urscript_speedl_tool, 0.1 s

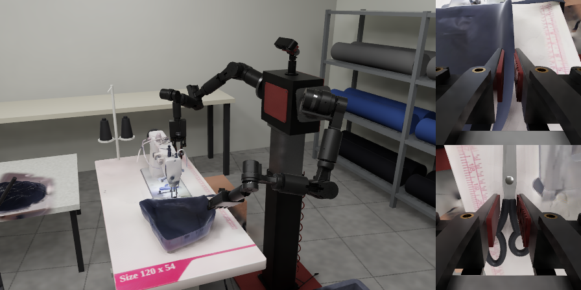R -226 824 2066, 0 100 1, -98 1 -21, 20. L -29 815 1449, -40 61 69, 92 20 35, 9. Camera 870, 0 34 94, 100 0 0

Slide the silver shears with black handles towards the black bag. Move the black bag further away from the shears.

speedl(in_tool([0.000, 0.000, 0.000, 0.00, 0.00, 0.00]), a=5) # right
rq_move(255) # right
speedl(in_tool([0.002, 0.009, 0.009, 0.00, 0.00, 0.00]), a=5) # left
rq_move(255) # left
